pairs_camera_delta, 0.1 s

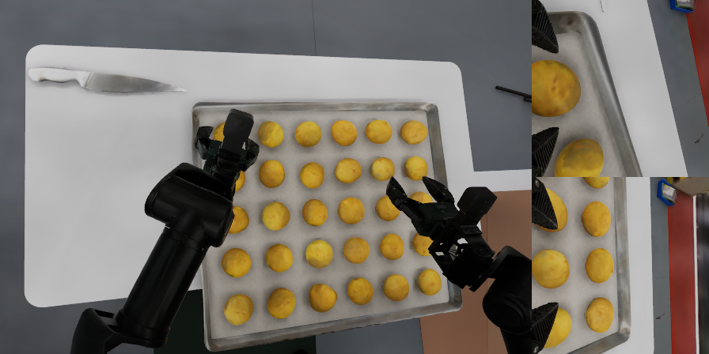R 340 -2 832, -17 -66 73, 97 0 22, 83. L -88 -107 837, -2 -51 86, 94 28 19, 83. Camera 857, 23 -11 -97

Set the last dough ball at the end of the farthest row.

R: position x=+0 y=+0 z=+0 grip=-1 | L: position x=+8 y=+9 z=-52 rotation rx=+1.0 ry=+0.6 rz=+0.6 grip=+5
